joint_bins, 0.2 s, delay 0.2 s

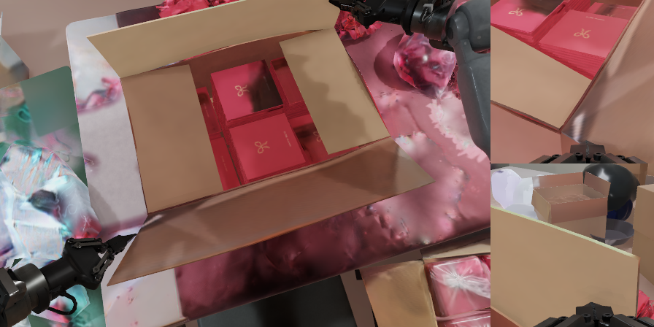R joints 156 -58 -159 70 13 -30 -50, 752 -220 305, 71 60 -38, 65 -76 2, 0. L joints 101 -31 -65 -110 -28 14 65, 342 304 236, 38 -71 -60, -88 -47 -2, 0. Camera 188 154 910, 34 -13 -93, -24 -97 4

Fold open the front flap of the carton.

133 126 125 124 125 123 130 0 128 128 128 128 128 128 128 0
